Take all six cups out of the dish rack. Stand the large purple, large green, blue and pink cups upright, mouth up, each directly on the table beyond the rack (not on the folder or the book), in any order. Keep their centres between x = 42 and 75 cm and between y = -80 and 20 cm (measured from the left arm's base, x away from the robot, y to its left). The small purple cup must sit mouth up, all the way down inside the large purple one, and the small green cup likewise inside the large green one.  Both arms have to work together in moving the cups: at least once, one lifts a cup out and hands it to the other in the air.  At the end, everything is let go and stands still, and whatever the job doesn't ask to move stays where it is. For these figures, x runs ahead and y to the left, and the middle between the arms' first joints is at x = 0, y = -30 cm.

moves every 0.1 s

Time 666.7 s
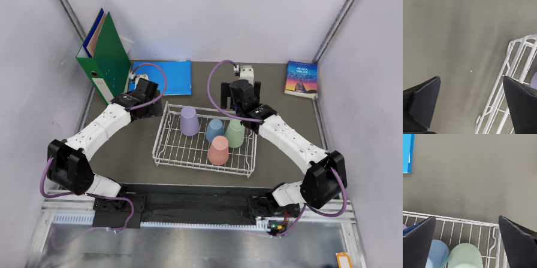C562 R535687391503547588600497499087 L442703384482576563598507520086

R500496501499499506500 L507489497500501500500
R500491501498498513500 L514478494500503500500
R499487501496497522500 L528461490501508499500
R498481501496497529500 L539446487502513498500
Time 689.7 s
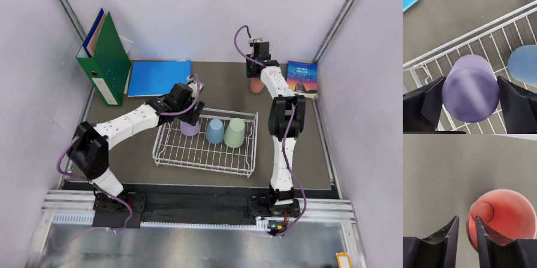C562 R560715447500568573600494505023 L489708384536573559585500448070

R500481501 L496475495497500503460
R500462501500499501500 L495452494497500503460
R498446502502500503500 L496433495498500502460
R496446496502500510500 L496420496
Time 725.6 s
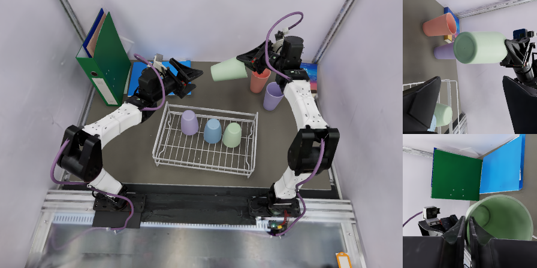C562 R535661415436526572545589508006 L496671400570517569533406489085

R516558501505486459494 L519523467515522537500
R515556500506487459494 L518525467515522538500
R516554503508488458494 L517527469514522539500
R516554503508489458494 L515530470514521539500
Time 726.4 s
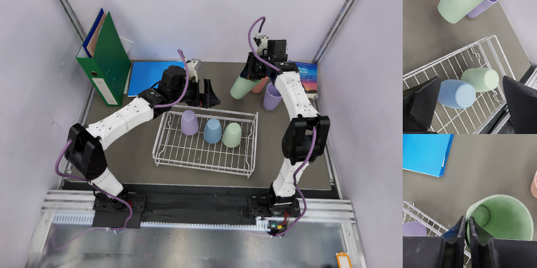C562 R541686419455558567589535530006 L509682384575545549567448447085

R511558502507490458494 L505542478513518541500
R510558501506492464494 L503540478513517540500
R508553503506493469494 L501538480513517539500
R507542504505495479494 L501536481510513533500
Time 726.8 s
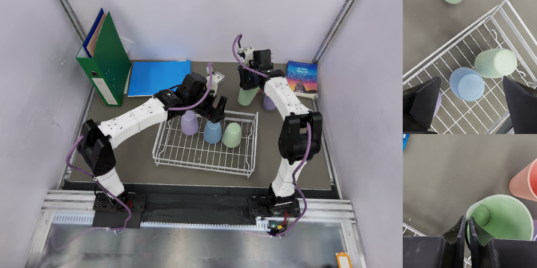C562 R543703418472569566592499539006 L515692375564564543567482427085

R506533505504497487494 L499534482508510527500
R504521505503498493494 L495525488505506519500
R501514503502499496494 L493515495503503513500
R500510501501499497494 L492509500502501508500
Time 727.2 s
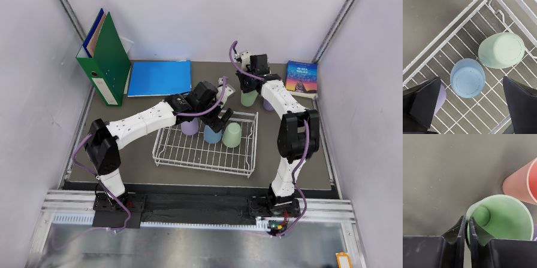C562 R545707419476570568591492541006 L516697371557571542563496422085

R499510499 L493507501501500506500
R499511497 L494506500501500505500
R499512497 L495506500501500504500
R498511497 L496505499500500504500
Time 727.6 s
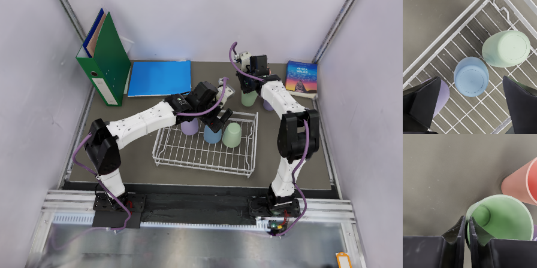C562 R545709419477569568591490541006 L515698372554572544563499422085

R498507498 L498505499
R498503499 L499504498
L501501499
L501498499
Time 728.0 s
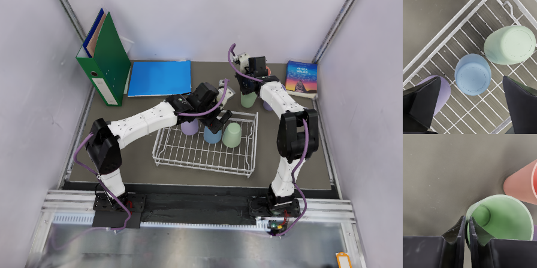C562 R545710419477570568590490541006 L514700372552574543563501422085

L502497500
L501498500
L501498500
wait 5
R500505500 L502509501
R500509499 L504518502
R500509500 L504519502
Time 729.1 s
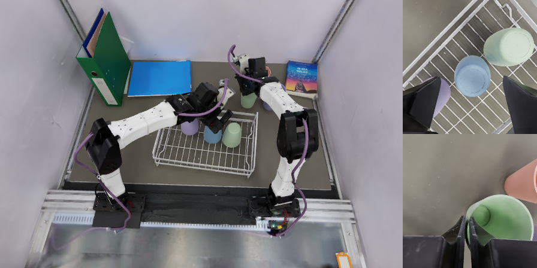C562 R545711419477570567590490541006 L515699372553573544563501422085

R500508501 L502527501
R499506503 L501529500499500500500
R500506503 L501528500
R500506503 L501526500
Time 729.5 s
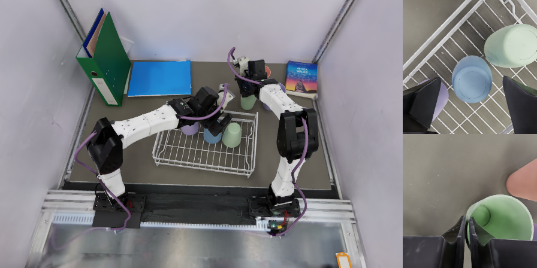C562 R545714418477570567590490542006 L515705372553573543563501422085

R500505503 L501522501
R500505503 L501521500
R500505503 L500519500
R500505503 L500520500
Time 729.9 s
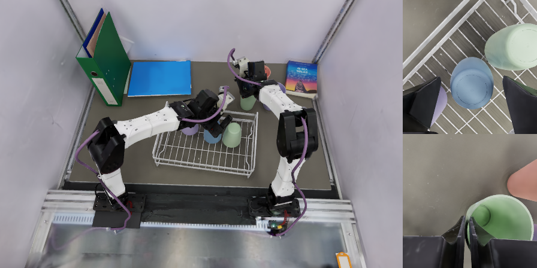C562 R545715418477570567590490541006 L515708372553572544563501422085

R500505503 L499521499
R500505502 L499521499
R500504501 L499519499
R500504501 L499515499
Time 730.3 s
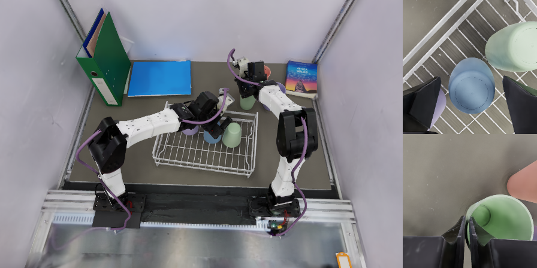C562 R545715419477570568590489541006 L515710372553572544563501422085

R500504500 L499513499
R500504500 L498512498
R500504500 L498512498
R500504500 L497513498
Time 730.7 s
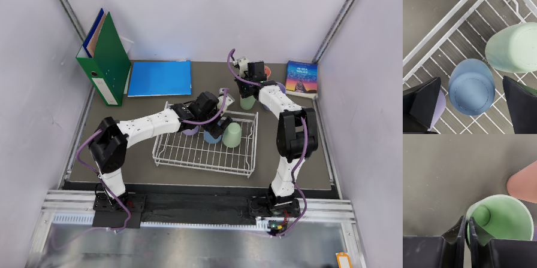C562 R545715419477569568590489541006 L516711372554572544563501422085

R500504500 L497511498
R500504499 L499507499
R500504499 L500503500
R501504498
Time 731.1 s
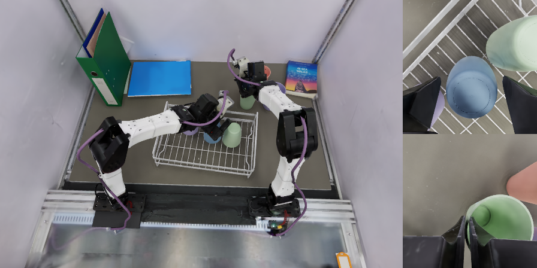C562 R545715420477569569590489541006 L515714372553573543563501422085

R501504498
R501504498
R501504498
R500503498499500500520 L499499500500500500460
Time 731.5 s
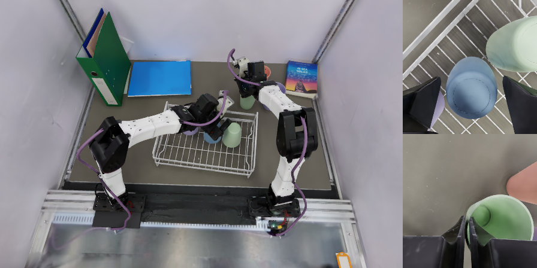C562 R545715420477569569590489541006 L515714372553573543563501422080

R501503498499500500520 L499499500500500500460
R501495498499500500518 L497488498499500501460
R500481501 L495477496498500502460
R500463502 L494457495498500503460
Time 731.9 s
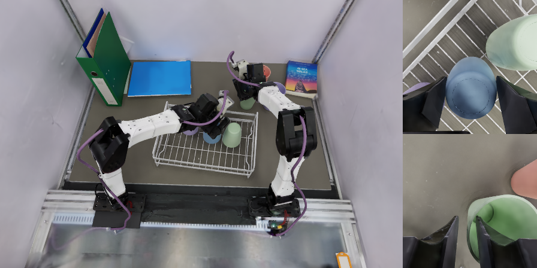C562 R545718418478572566590490542025 L515713372552574543563501422067

R499449504503500502500 L495437496498500502460
R498442505503501508500 L498416498
R498442502502503513500 L498409497499500499490
R498446497499504520500 L496424499496498493490
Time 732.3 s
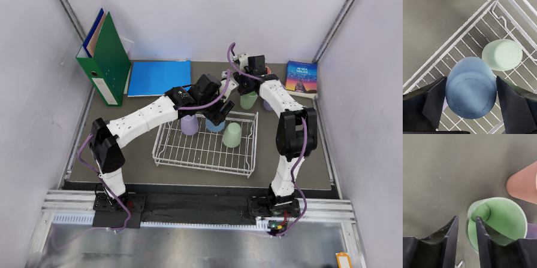C562 R544710419475572565591494541025 L517686374556570545563500422067

R496447494497505526500 L494449501492495488490
R496442493497506530500 L490477504485492482490
R493438493498507532500 L488482510482489476490
R490434491499506533500 L489476514483487469490
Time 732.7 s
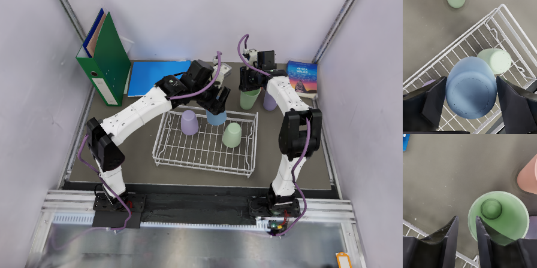C562 R545705418465570562593517534025 L515682378560568542569482430067

R488430490500506534500 L492465514485487464490
R488428490500506534500 L496454514488487460490
R488427490500506534500 L498446516490487457490
R487428490500505534500 L498448518491487457490
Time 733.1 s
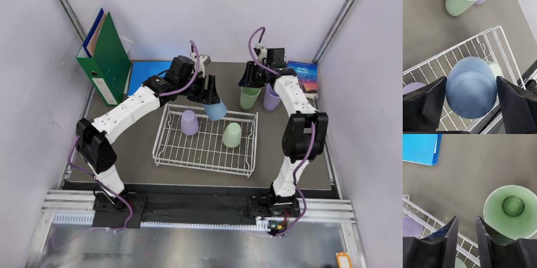C562 R543697416452563561587544524025 L510680385570557543571451449067

R487428490501505534500 L497450519490487458490
R487427490502505534500 L496452519490487458490
R488429489502505534500 L496451519491487458490
R488433487501505534500 L494450519492487458490
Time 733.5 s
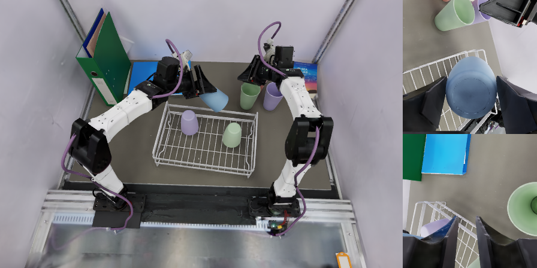C562 R540687414441550563573567515025 L507678392577541549558424472067

R488436486500505533500 L492447520493487458490
R487437486500505533500 L491446520493486458490
R487435486500505533500 L489447520493486459490
R487434486501505533500 L488450519494486460490
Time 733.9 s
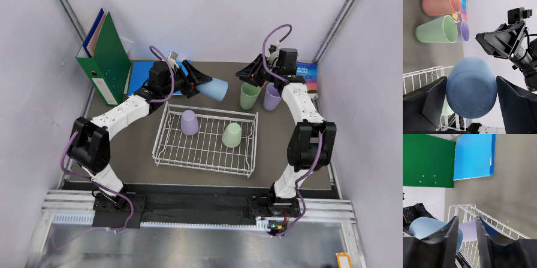C562 R536679412434537565552585504025 L505675399578523558533406493067

R488434486501505533500 L487454520494486462490
R487435486502505532500 L486462521496488469490
R485435486502505532500 L485469524497490476490
R484438487503504530500 L489476519499493484490
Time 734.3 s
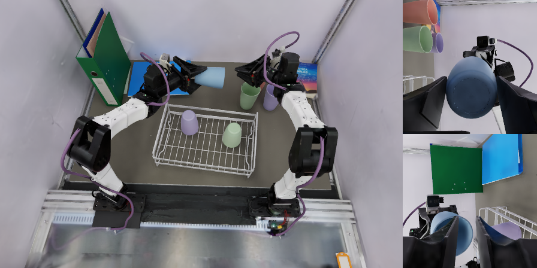C562 R534672410432523570527596495025 L502669405576509565508400503067

R481440487504504528500 L492484513500495490490
R478446488505503522500 L496486507502497494490
R478450489506503517500 L497485504503498496490
R486455492507502511500 L497487503503498497490
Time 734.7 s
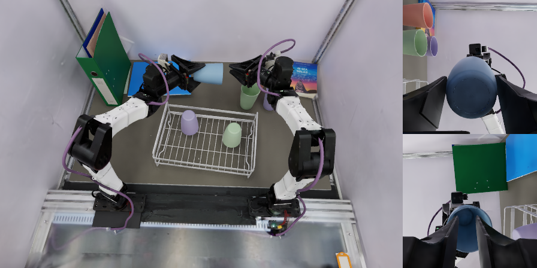C562 R527666409430512571508599492025 L501668406575506566503400506067

R494460493508502507500 L497489503503498497490
R501465493508502505500 L498489503503498498490
R502467493508502503500 L498491503503499499490
R502469492508502503500 L498494502
